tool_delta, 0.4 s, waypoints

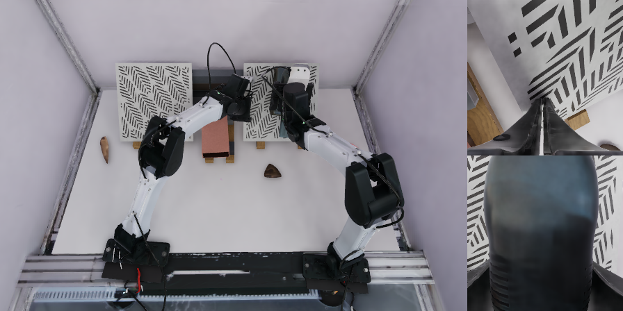R 185 705 659, 8 25 96, 100 -1 -8, 66. L 58 840 674, 44 73 52, 89 -29 -34, 0. Camera 928, 0 86 52, 100 0 0

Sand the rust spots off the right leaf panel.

R504491422509473500459 L492494506503498500500
